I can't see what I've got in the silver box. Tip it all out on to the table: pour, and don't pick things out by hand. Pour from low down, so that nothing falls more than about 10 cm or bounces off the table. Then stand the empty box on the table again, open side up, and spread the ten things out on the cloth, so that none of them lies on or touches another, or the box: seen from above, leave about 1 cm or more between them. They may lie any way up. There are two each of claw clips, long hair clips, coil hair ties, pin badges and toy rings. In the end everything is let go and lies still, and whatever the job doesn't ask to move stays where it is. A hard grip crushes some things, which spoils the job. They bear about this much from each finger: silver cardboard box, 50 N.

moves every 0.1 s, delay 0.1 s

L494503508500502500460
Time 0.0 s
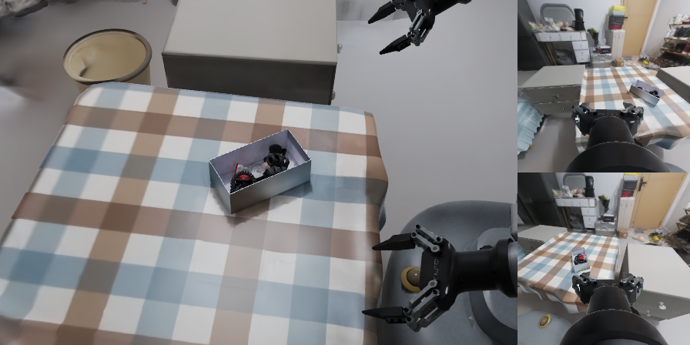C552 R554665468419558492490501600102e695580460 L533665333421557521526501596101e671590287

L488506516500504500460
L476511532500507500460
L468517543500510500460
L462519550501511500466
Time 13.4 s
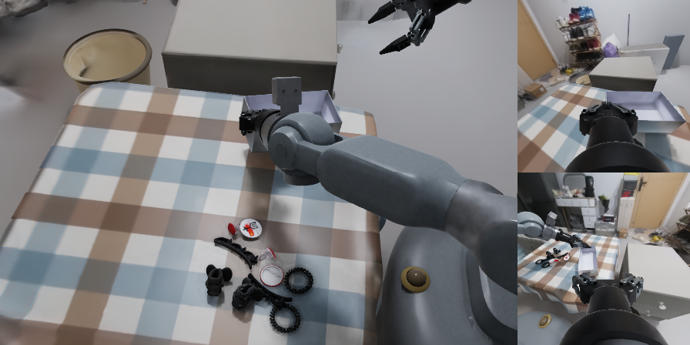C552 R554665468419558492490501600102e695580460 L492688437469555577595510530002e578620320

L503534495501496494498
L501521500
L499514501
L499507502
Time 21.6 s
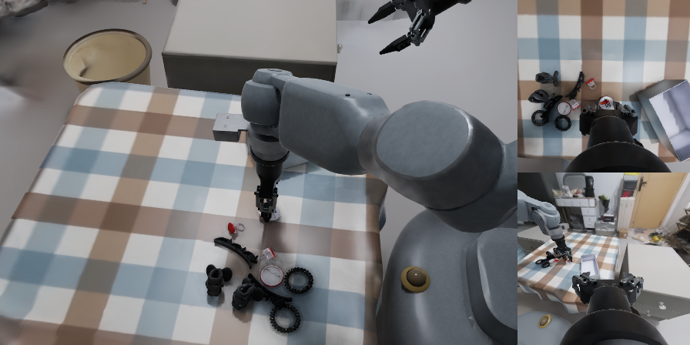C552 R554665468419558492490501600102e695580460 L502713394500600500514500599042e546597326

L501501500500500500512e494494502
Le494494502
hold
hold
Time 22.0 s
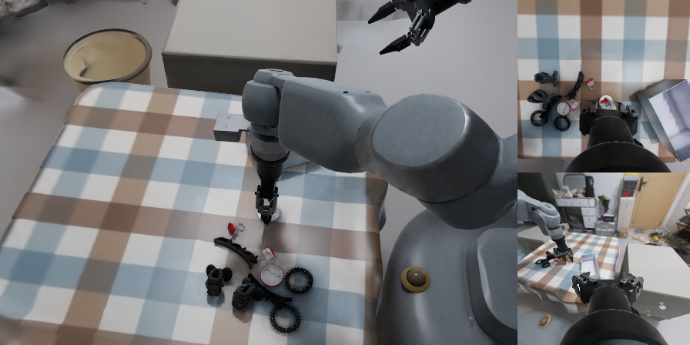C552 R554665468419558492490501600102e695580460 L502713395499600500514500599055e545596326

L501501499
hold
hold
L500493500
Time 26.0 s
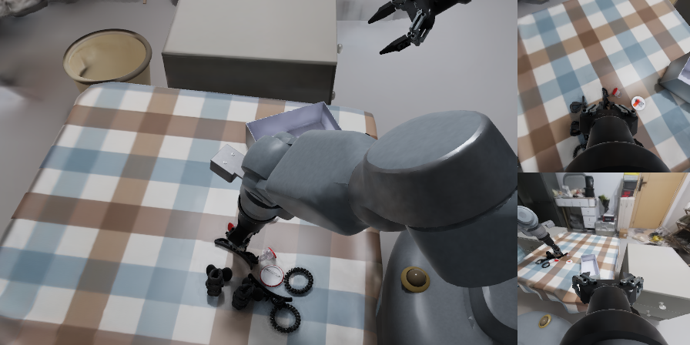C552 R554665468419558492490501600102e695580460 L488713374479597514556500583016e537580304

L497495500
Le497496501
Le497496501
L498498501
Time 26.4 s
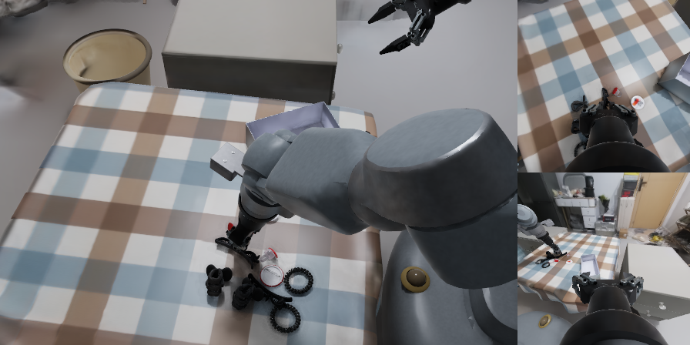C552 R554665468419558492490501600102e695580460 L488711373479597514556500583016e536579304

hold
hold
hold
hold
hold
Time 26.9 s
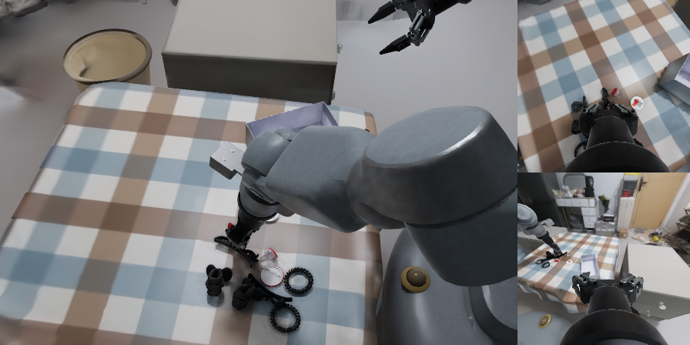C552 R554665468419558492490501600102e695580460 L487711374478597514556500583016e536579304

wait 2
L492500501500498500490
L485499503501496500490
L471499506501492500490
L461500507500489500490
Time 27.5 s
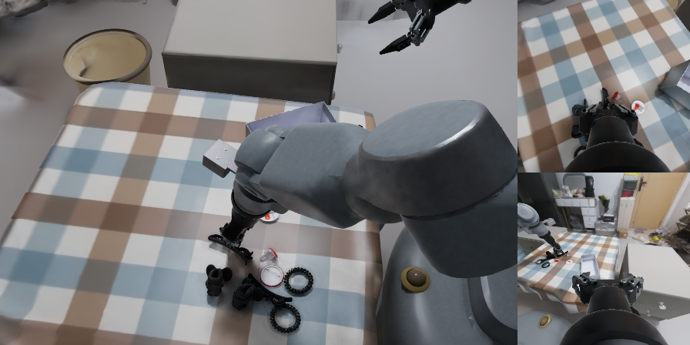C552 R554665468419558492490501600102e695580460 L483711375478597514552500585016e536579307

L465503506500490500490
L474507502500492500490
L487509498499495500490
L496507498
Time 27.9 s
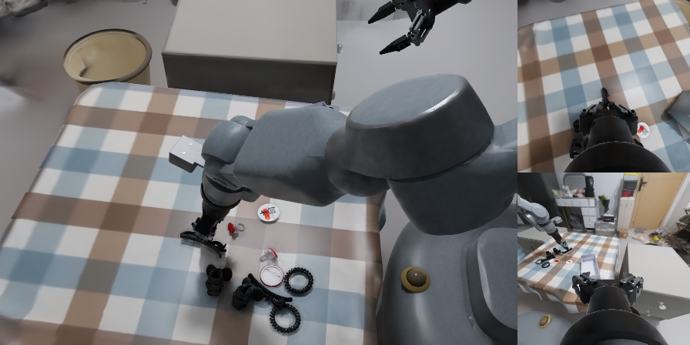C552 R554665468419558492490501600102e695580460 L471712378476596511542500591016e535582317

L501505498500500499514e498497505
L501503498500500499514e497496504
L499501498500500500511
hold
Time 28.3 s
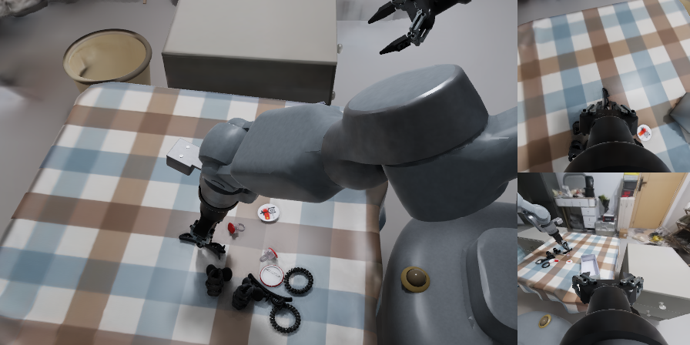C552 R554665468419558492490501600102e695580460 L470713378476597511541500591027e535582319

hold
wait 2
L502492498
L504484497
L508469496
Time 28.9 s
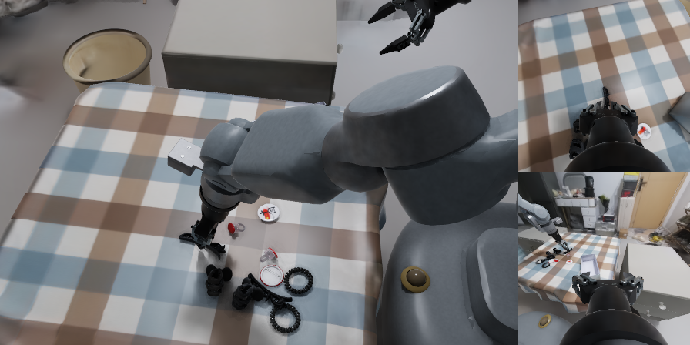C552 R554665468419558492490501600102e695580460 L471712377477597510541500591029e535580317

L514460496
L528469486500501498500
L539481477499501496500
L548494466499500495500
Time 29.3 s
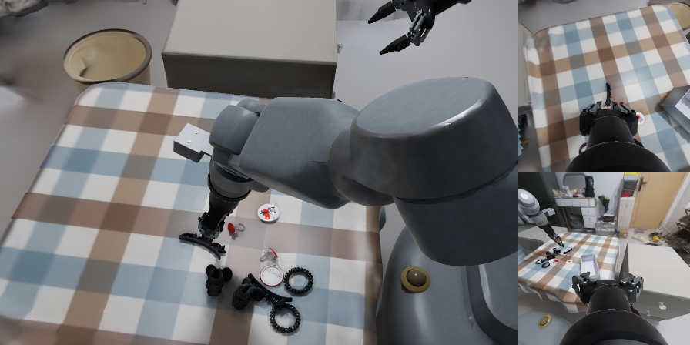C552 R554665468419558492490501600102e695580460 L478699370478597509540501592029e534572302

L550498462499500496500
L552501459498500495500e513487461
L551500461498500495500e513487465
L537499472499500496500
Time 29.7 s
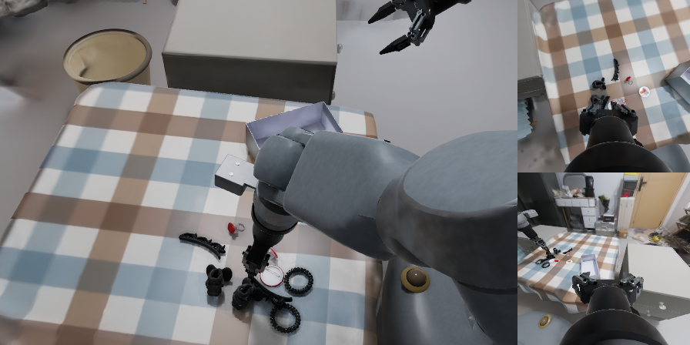C552 R554665468419558492490501600102e695580460 L498699353484598506539500592029e538568286

L526499481499501497500
L512498493
L504499497
hold
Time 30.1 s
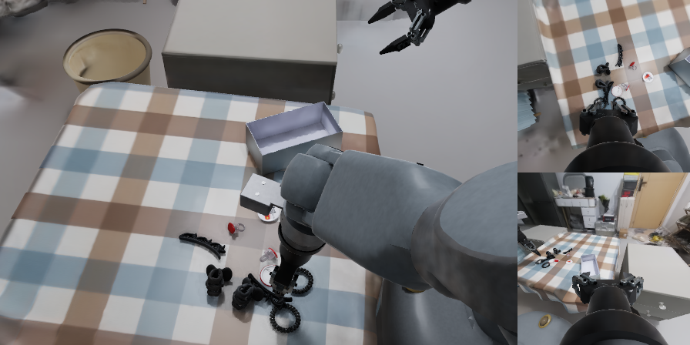C552 R554665468419558492490501600102e695580460 L507699346488599505539500592029e541565279

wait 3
L497510501
L494522502
L496529502
L496529500
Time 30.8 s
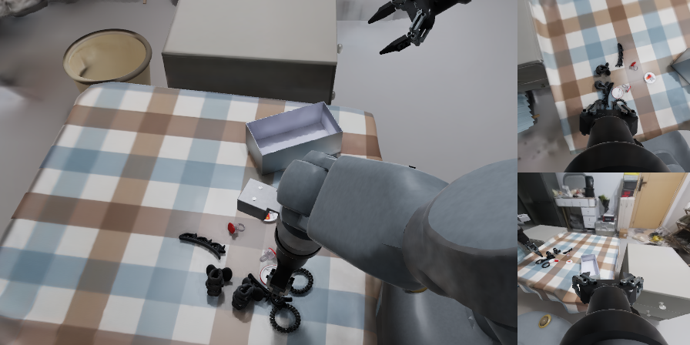C552 R554665468419558492490501600102e695580460 L505704347487599505540500592029e541568282

L497520500
L499513500
L499506501500499500471
L501503501500499500471
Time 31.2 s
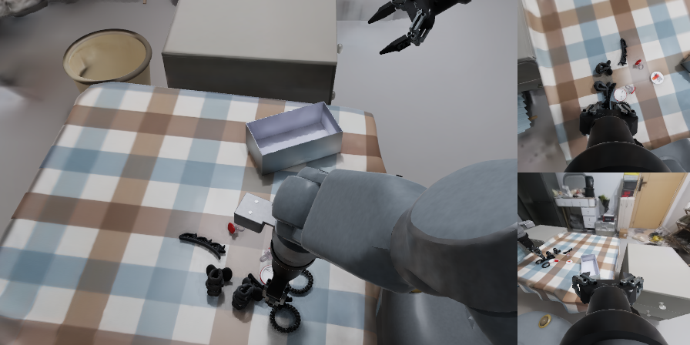C552 R554665468419558492490501600102e695580460 L504711347487599505540501592024e540572285

L501501502500500500481
L502501502500500500482
L502501502501500500483
L502501502501500500483
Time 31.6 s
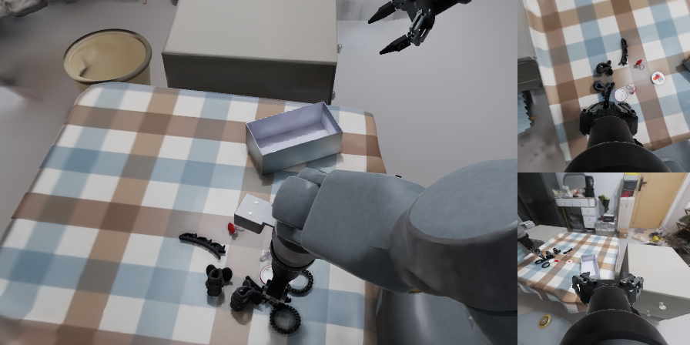C552 R554665468419558492490501600102e695580460 L504711347487599505539501592018e540572286

L505496503e497495501
L509491504e497492499
L505493503
L500497501
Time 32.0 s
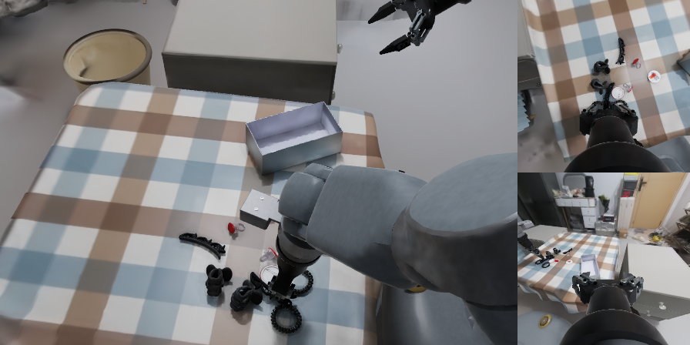C552 R554665468419558492490501600102e695580460 L506710349487599506539500592018e540571286

L498499498
L498499499
L497499499
L498499499
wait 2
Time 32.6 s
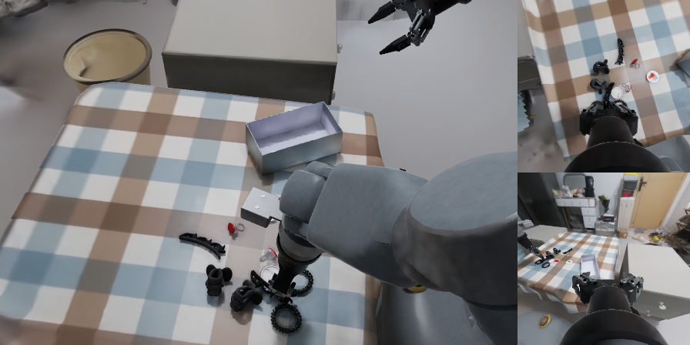C552 R554665468419558492490501600102e695580460 L506709349487599506539500592018e540570285

hold
hold
L502497500500503500490
L505495500500507500490
L513495501501516500490
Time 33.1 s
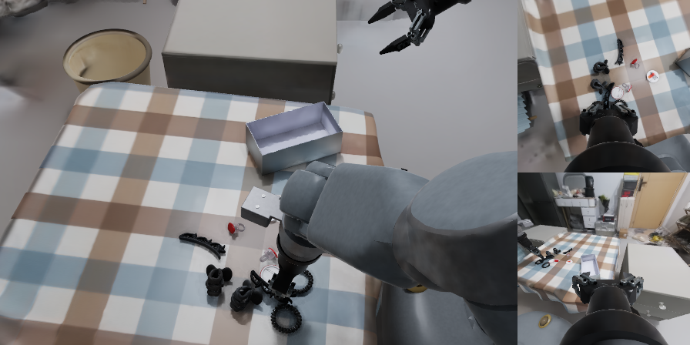C552 R554665468419558492490501600102e695580460 L506708348486599506542500591018e540569285

L521496501503524500490
L527498500503529500490
L528500499502531501490
L529500500503532501490
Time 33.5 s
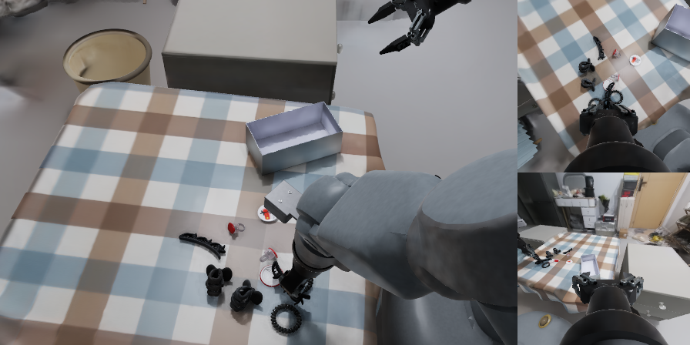C552 R554665468419558492490501600102e695580460 L513707349488598514572498570017e539564282

L528500500503531500490
L526503499502529500490
L524505501502528501490
L518510501502519500490
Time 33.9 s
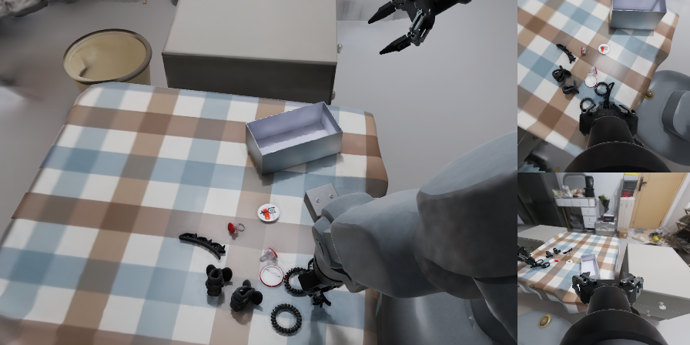C552 R554665468419558492490501600102e695580460 L524707349495597522595498531018e538560283

L511514500501511500490
L504513499500505500490
L503510499
L500505500500500500514
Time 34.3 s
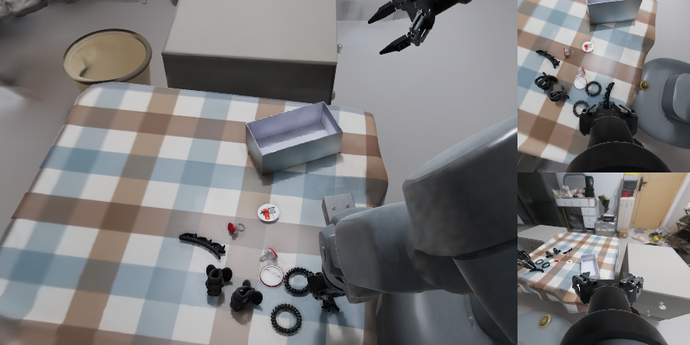C552 R554665468419558492490501600102e695580460 L528712349498597524598498517018e536561285

L501503501500500500514
L502502502500500500511
L501501501
L501501501
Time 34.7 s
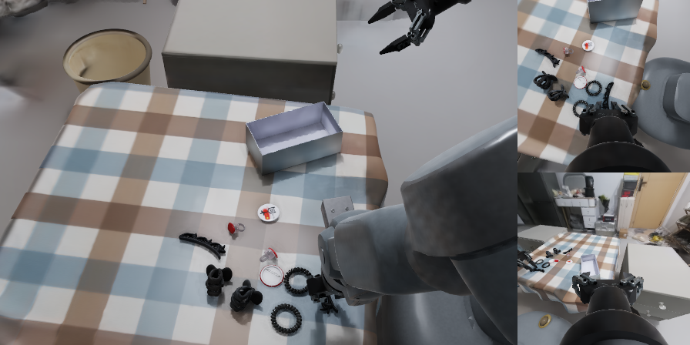C552 R554665468419558492490501600102e695580460 L528713349498597524598498517029e536562286

L501501501
L501501501
L501500501
hold
L500492499
L500484497
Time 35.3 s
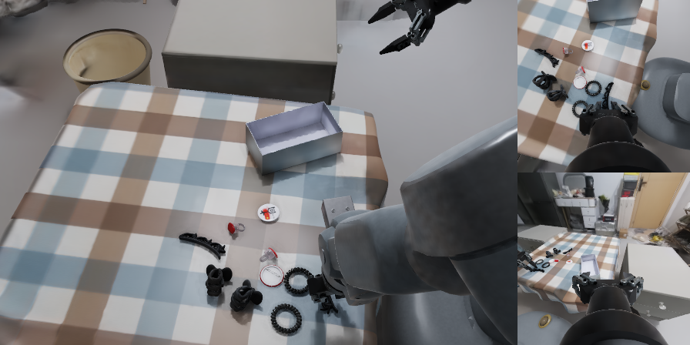C552 R554665468419558492490501600102e695580460 L528712349498597524598497517029e536561285

L497472493499498500500
L497464491499496500500
L483471504498484499526
L471482514496473499526
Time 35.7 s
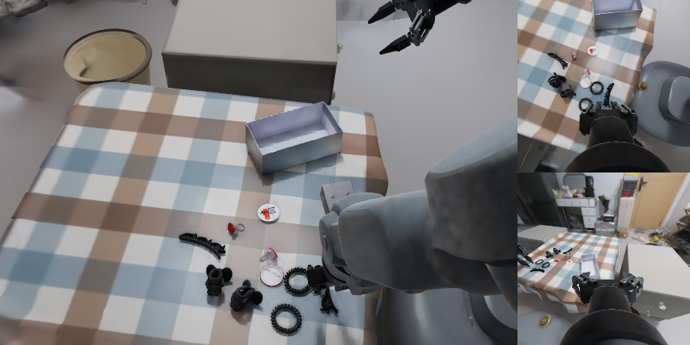C552 R554665468419558492490501600102e695580460 L526701347497597522597498525033e537555281

L458492526496466500518
L453499528495462499505
L462501522496471499500
L470500515497481500500
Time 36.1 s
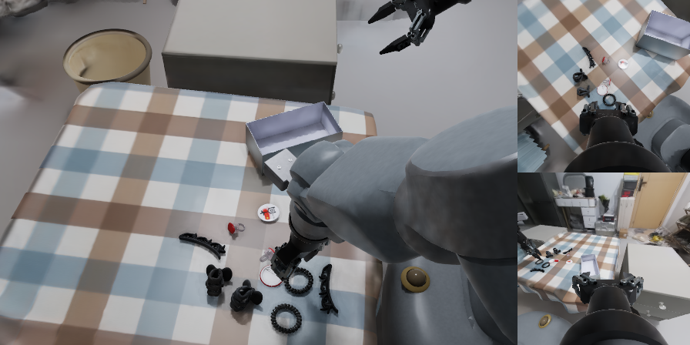C552 R554665468419558492490501600102e695580460 L510698357490599512574499568055e536560286

L486501503498490500500e493500514
L495500501e495495508
L499500497
hold
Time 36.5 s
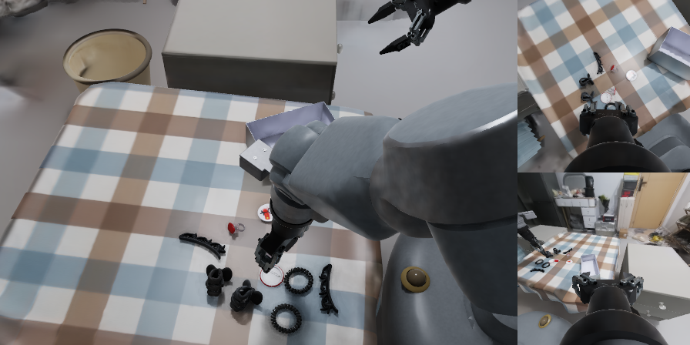C552 R554665468419558492490501600102e695580460 L505699359489599509564500577055e534561291

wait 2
L499509501500503500500
L498517502500506500500
L499526500499505500500
L498530500499503500500e495510523
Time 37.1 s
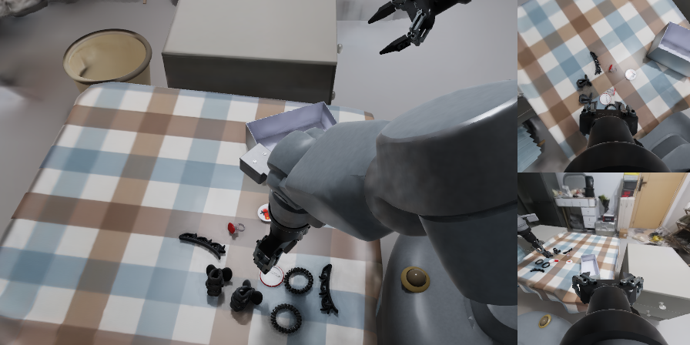C552 R554665468419558492490501600102e695580460 L504703360490599510568500573055e533563294

L497526500e495508523
L496520499
L497514498
L500509499
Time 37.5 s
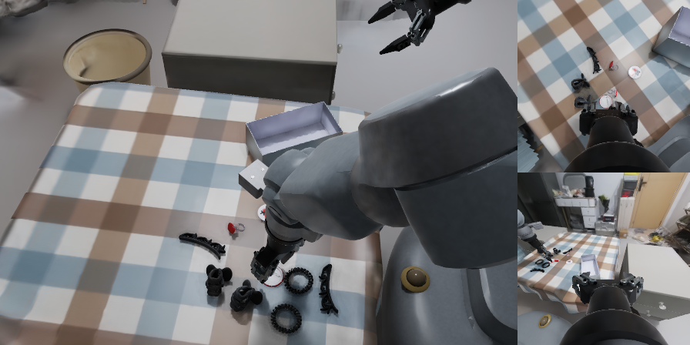C552 R554665468419558492490501600102e695580460 L504712360490599510570500572055e532567300

L498504499500500500460
L500502500500500500460e497497506
L500501500500501500460e497497506
L501501499500501500460
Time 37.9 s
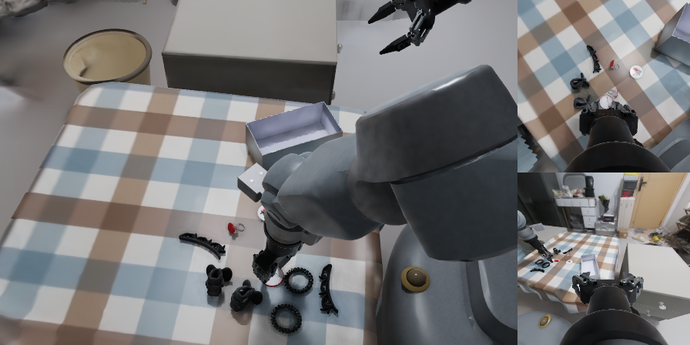C552 R554665468419558492490501600102e695580460 L503714360490599510570500572042e532568302

L501501499500500500460
L501501499500500500460
L501494499
L500487500
L499489500
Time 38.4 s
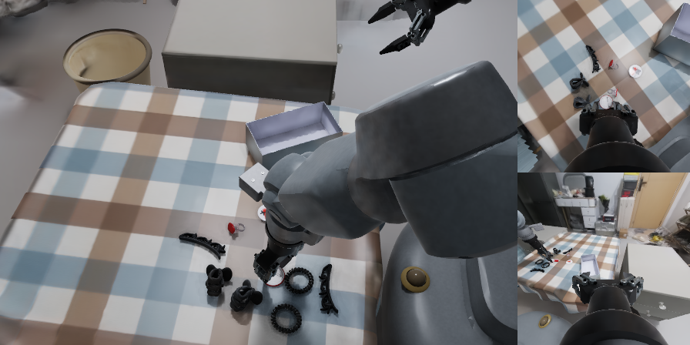C552 R554665468419558492490501600102e695580460 L504712360490599510570500571042e531567302

L499495500
hold
hold
hold
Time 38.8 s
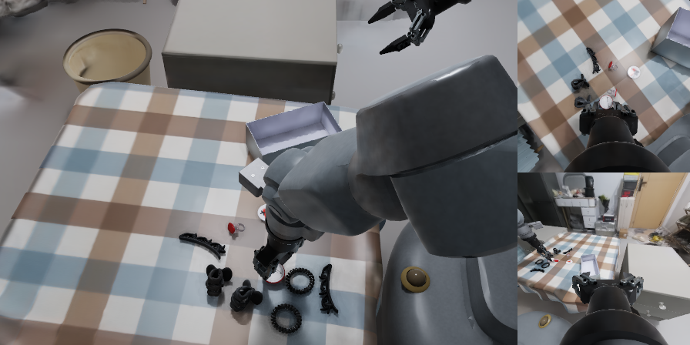C552 R554665468419558492490501600102e695580460 L504711360490599510570500571042e531565301

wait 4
L501492501
L502485503
L513483517
L526485529
L536496539e495503520
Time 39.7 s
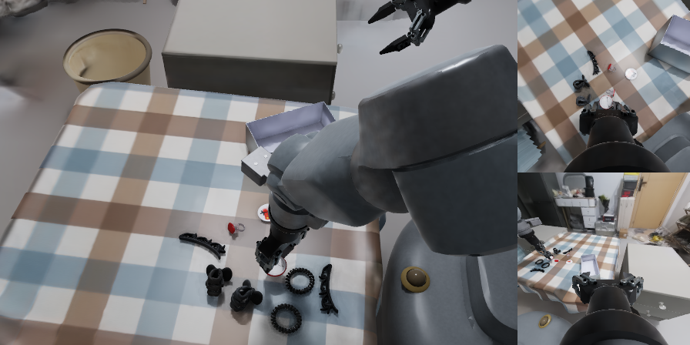C552 R554665468419558492490501600102e695580460 L506705363489599509569501572042e531563301

L536505542e496512527
L524518527
L514527513
L502522503
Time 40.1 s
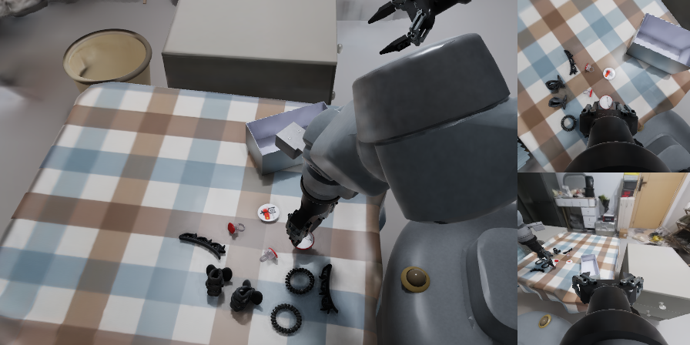C552 R554665468419558492490501600102e695580460 L518709376490599510570500571042e530566308

L500514501
L499506501499500501514
L500503501499500500514
L502502502500500500512
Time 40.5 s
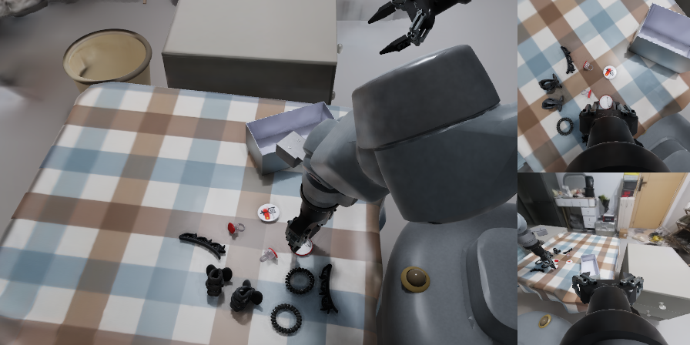C552 R554665468419558492490501600102e695580460 L517713376490599509570501572047e531570311

L502502501
L502502501
L502501501
hold
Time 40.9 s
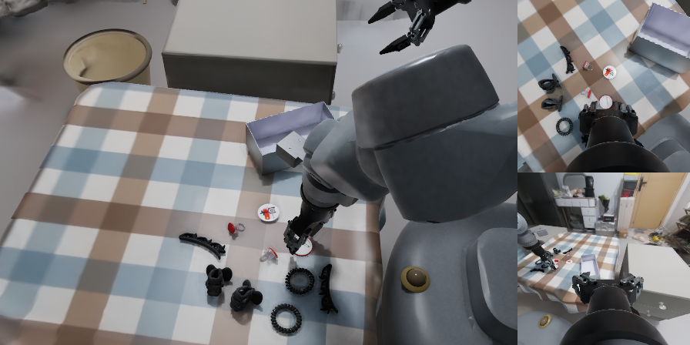C552 R554665468419558492490501600102e695580460 L518713376490599509570501572055e531570311

hold
L501493500
L502486499
L501472495
L502462493501501500500
L499467482503505501468
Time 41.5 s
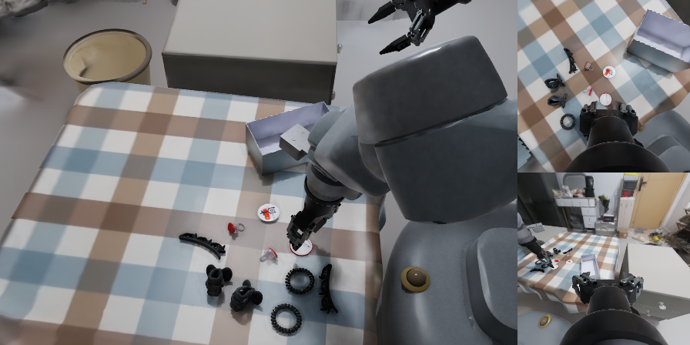C552 R554665468419558492490501600102e695580460 L518706375489599509570501571055e530565307

L497478469504509502468
L493491452504512503478
L490497447506514504494
L492501456504510503500
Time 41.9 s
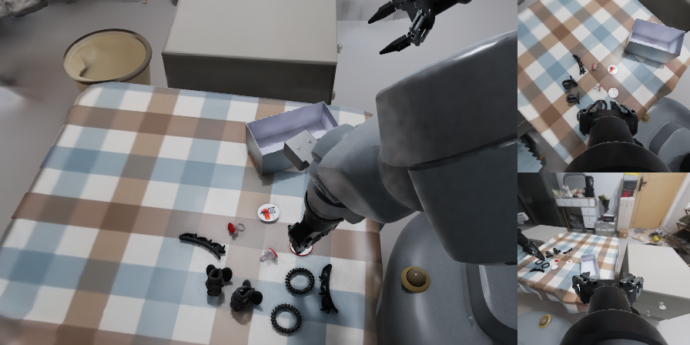C552 R554665468419558492490501600102e695580460 L516698362487598518580500559025e531555293

L494501469502506502500e511495475
L496498489502503501500e507499486
L497499494
hold
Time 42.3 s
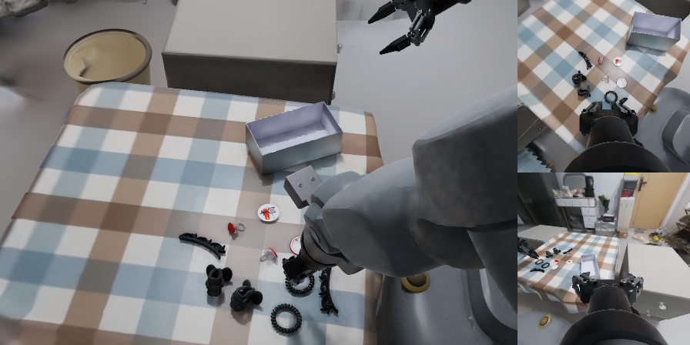C552 R554665468419558492490501600102e695580460 L514699351486597522585500553024e535552284

hold
hold
L498508502
L497517504
L497525506
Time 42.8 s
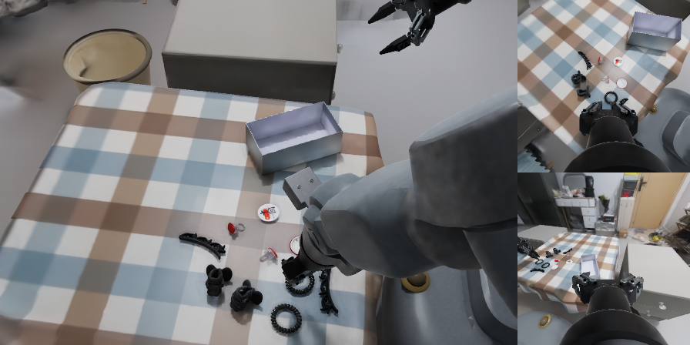C552 R554665468419558492490501600102e695580460 L514701352486597522585500553024e535554285

L494528506
L494524505
L494519503
L495512503e503514503
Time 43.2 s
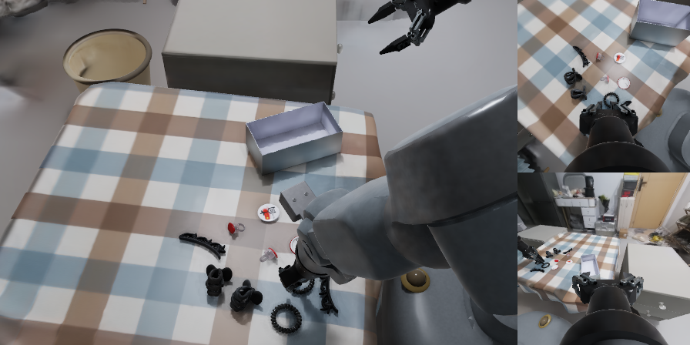C552 R554665468419558492490501600102e695580460 L513711354487597522585499553024e534562290

L497508502e503510501
L498504500499500501475
L499501499499500501475
L501500501500500500486
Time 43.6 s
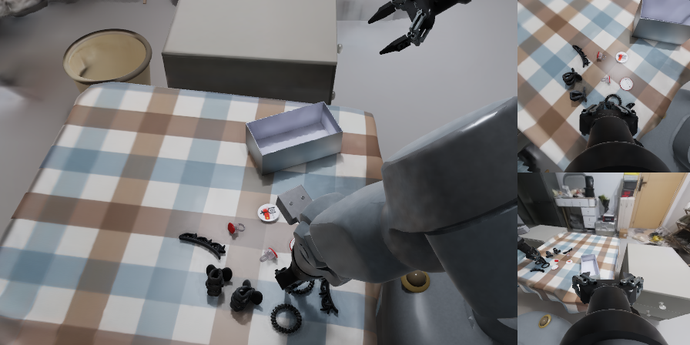C552 R554665468419558492490501600102e695580460 L511714355486597522585501553011e535565291

L501500500500500500492
L501500499500500500492
L501500499500500500492
L500496499
L500493499
L498494500
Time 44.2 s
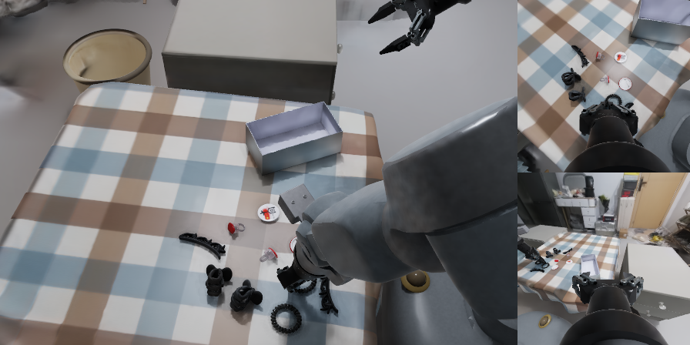C552 R554665468419558492490501600102e695580460 L512713355486597522585500553009e535565291

L499497500
hold
L499499499
L498499498
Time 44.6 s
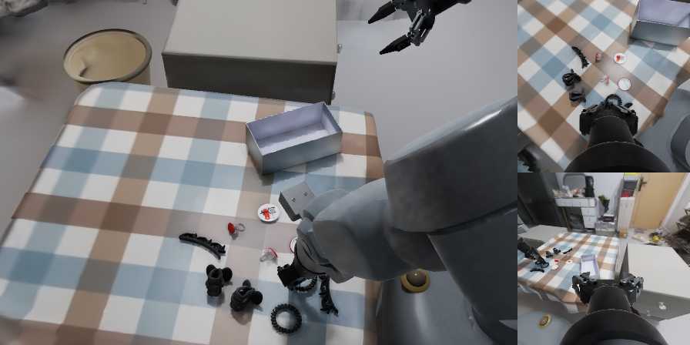C552 R554665468419558492490501600102e695580460 L512712355486596522585500553009e535564291

L498499499
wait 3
L494499500
L489499500
L485501501
